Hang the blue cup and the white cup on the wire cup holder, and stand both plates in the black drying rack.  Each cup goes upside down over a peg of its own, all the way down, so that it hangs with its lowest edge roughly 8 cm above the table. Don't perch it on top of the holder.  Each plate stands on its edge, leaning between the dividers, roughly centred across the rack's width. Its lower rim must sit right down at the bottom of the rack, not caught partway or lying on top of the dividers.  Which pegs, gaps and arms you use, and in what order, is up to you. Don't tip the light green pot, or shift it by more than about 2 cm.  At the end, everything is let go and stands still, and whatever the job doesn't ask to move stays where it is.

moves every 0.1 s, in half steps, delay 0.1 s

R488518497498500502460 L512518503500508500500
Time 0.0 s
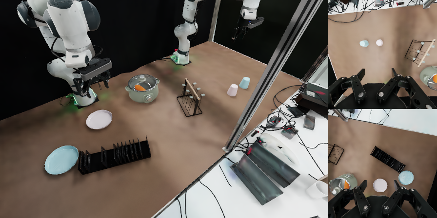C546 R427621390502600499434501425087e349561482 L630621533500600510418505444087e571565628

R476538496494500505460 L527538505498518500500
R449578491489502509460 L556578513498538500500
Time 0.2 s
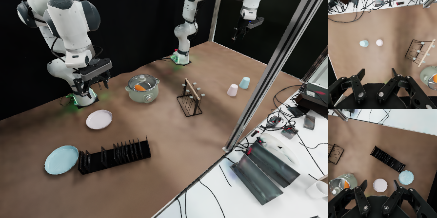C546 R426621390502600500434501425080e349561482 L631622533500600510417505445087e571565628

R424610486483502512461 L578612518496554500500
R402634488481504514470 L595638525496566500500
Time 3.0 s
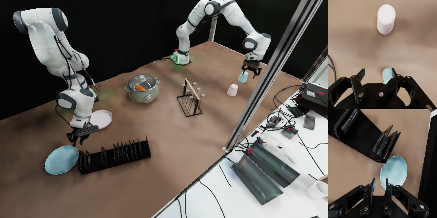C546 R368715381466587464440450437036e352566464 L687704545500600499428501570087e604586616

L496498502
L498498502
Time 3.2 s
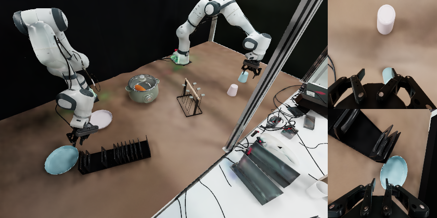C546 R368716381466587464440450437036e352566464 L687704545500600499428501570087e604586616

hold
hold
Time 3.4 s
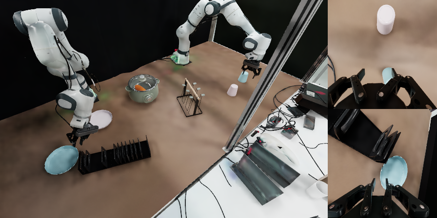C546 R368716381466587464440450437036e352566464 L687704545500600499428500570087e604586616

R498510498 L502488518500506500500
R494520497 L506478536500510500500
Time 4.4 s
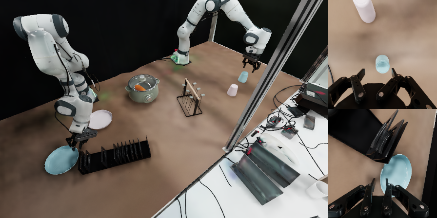C546 R364724378466587464440450437035e355571456 L692701565498600501444498583087e604582625

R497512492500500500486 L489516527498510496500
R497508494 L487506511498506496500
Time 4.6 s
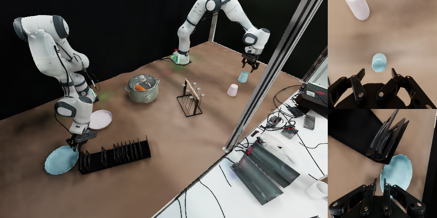C546 R364725378465587464441450437022e355571455 L692703569498600501447498585087e604581626

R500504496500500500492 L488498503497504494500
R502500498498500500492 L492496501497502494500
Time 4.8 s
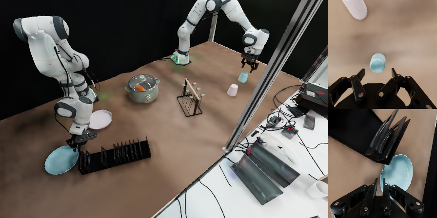C546 R363726377465587464441450437019e355572454 L692704569497600501448498585087e604581626

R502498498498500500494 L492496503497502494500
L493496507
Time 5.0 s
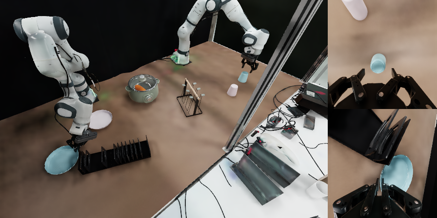C546 R363726377465587464441450437012e355572454 L692704569497600501448498586087e604581626

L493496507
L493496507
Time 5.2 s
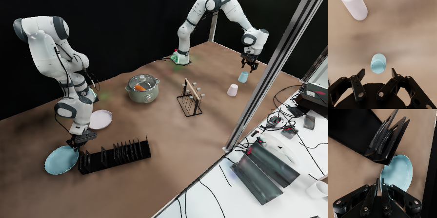C546 R363726377465586464441450437012e355572454 L692704569499600500449499586087e603581626

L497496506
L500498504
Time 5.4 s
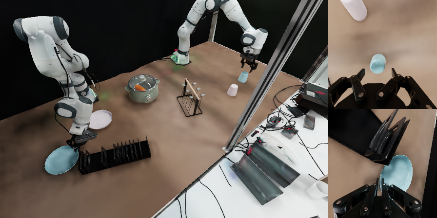C546 R363726377465586464441450437012e355572454 L691704569499600500449500586087e603580627

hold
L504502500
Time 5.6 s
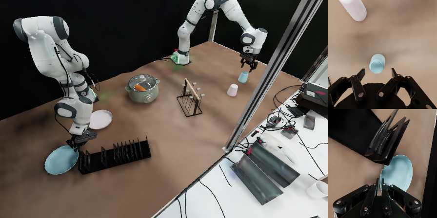C546 R363726377465586463441450437012e355572454 L690703570500600500449500586087e602579627

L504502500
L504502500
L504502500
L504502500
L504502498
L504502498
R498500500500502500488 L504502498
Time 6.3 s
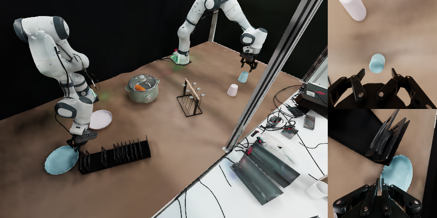C546 R364726377466586463441450437012e356572454 L690703570500600500449500586087e602579627

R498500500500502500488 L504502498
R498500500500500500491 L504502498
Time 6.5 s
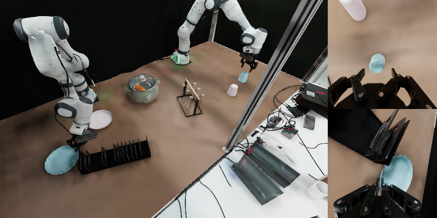C546 R364726377465586463440450437008e356572454 L690703570500600500449500586087e602579627

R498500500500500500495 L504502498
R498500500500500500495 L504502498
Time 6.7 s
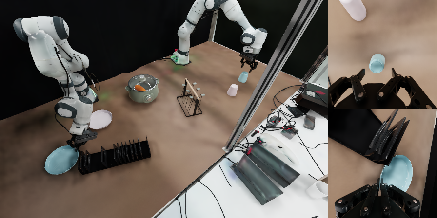C546 R364726377465586463440450438006e356572454 L691703570500600500449500586087e602579627

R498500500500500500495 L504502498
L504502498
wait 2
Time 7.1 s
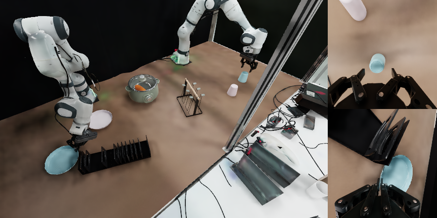C546 R364726377465586463440450438006e356572454 L691703570500600500449500586087e602579627

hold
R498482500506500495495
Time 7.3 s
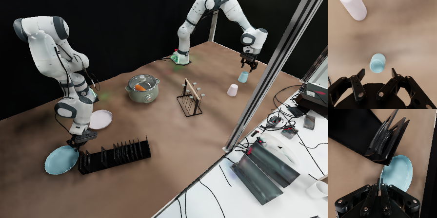C546 R363726377465586463440450438006e355572454 L691704570500600500449500586087e602580627

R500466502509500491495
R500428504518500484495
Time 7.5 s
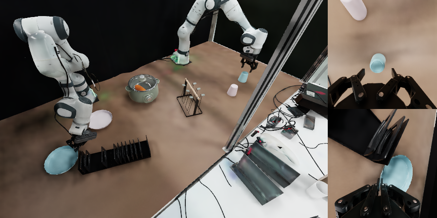C546 R363726377465586464440450438006e355572454 L691704570500600500449500586087e603580627

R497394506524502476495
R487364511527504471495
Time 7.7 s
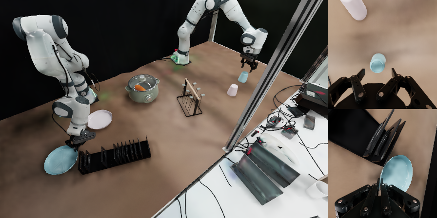C546 R363723376468589469437455436005e353570456 L691704570500600500449500586087e603580627

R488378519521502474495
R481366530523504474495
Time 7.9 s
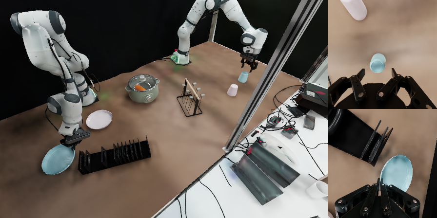C546 R363714374474593475433464435005e349567462 L691704570500600500449500586087e603580627

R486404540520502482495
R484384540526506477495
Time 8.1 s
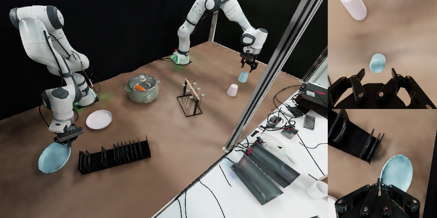C546 R361705374480596480429471435005e346564469 L691704570500600500449500586087e603580627

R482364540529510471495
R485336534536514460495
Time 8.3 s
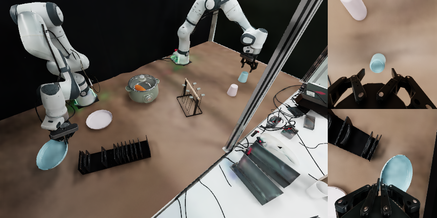C546 R359698376484598486426479436005e343562476 L691704570500600500449500586087e603580627

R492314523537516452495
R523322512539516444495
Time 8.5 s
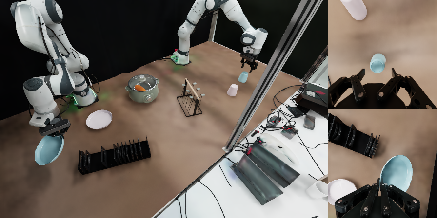C546 R357686378493600495421491439005e340561482 L691704570500600500449500586087e603580627

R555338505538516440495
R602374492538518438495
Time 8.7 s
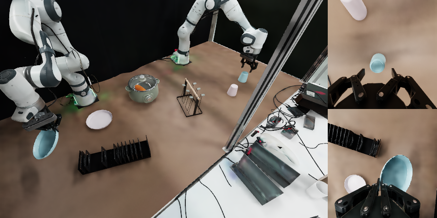C546 R357676379502600502418503443005e338560486 L691704570500600500449500586087e603580627

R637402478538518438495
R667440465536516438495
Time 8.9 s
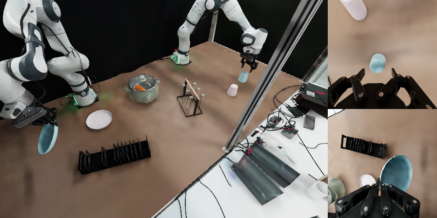C546 R363662379522597512416525452005e337561485 L691704570500600500449500586087e603580627

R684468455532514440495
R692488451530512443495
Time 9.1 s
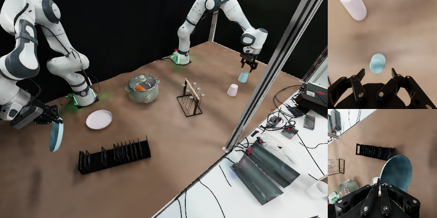C546 R375657377538591517419542460005e339561480 L691704570500600500449500586087e603580627

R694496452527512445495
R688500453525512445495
